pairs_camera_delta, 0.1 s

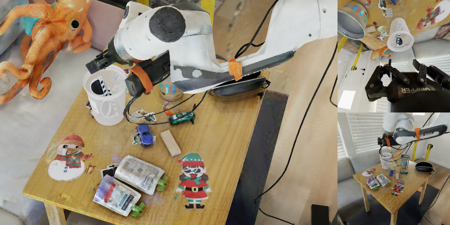R -157 -132 1354, -46 11 88, -73 53 -44, 77. Camera 1195, 0 -63 -78

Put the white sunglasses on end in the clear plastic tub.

position x=+3 y=-3 z=-6 rotation rx=+0.0 ry=+0.6 rz=+0.2 grip=+11
